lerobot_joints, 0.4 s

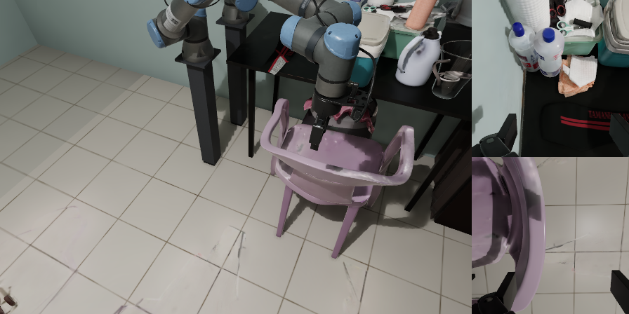R joints -114 -139 -46 -84 90 -25, 683 -666 152, 0 0 -100, 0 -100 0, 87. L joints -45 -52 -110 -84 71 40, 370 264 447, 50 4 -86, 1 -100 -4, 87. Camera 755 -1327 787, -30 59 -75, 90 43 -3
{"right_j1.pos": -114.3, "right_j2.pos": -139.4, "right_j3.pos": -46.4, "right_j4.pos": -83.9, "right_j5.pos": 90.4, "right_j6.pos": -25.3, "right_grip.pos": 100, "left_j1.pos": -45.2, "left_j2.pos": -52.5, "left_j3.pos": -110.1, "left_j4.pos": -83.6, "left_j5.pos": 71.3, "left_j6.pos": 39.5, "left_grip.pos": 99}

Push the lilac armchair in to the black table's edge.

{"right_j1.pos": -114.5, "right_j2.pos": -139.4, "right_j3.pos": -45.8, "right_j4.pos": -84.6, "right_j5.pos": 90.4, "right_j6.pos": -25.6, "right_grip.pos": 100, "left_j1.pos": -45.2, "left_j2.pos": -52.5, "left_j3.pos": -110.1, "left_j4.pos": -83.6, "left_j5.pos": 71.3, "left_j6.pos": 39.5, "left_grip.pos": 99}
